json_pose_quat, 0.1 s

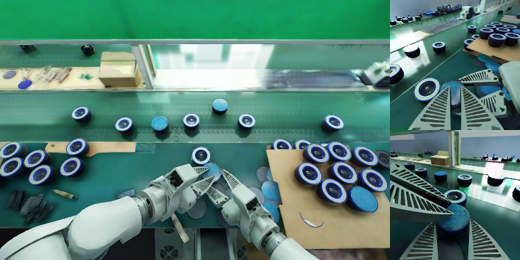R 440 2 25, 72 45 -53, 53 -85 1, 69. L 438 21 73, 47 -62 -63, -80 -60 -1, 21. Camera 286 63 593, 52 0 -85, 0 -100 0
{"right": {"position": [0.440, 0.002, 0.025], "rotation": [0.132, -0.840, -0.243, -0.467], "gripper": 0.069}, "left": {"position": [0.438, 0.021, 0.073], "rotation": [0.191, 0.806, -0.403, 0.388], "gripper": 0.021}}

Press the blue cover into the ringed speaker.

{"right": {"gripper": 0.065}, "left": {"position": [0.441, 0.018, 0.061], "rotation": [0.191, 0.806, -0.402, 0.391], "gripper": 0.020}}
